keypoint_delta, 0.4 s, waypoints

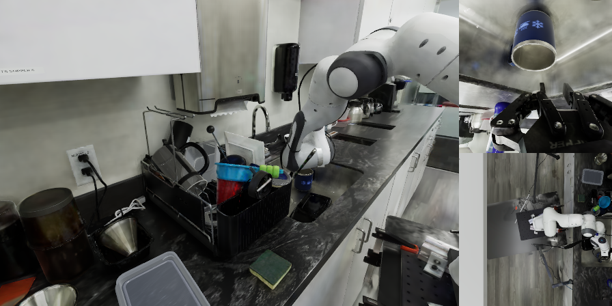R 327 455 1053, 8 70 70, -99 1 11, 37. Camera 475, -1 37 93, 100 3 0

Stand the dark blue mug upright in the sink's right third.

R499502503495498501504498500
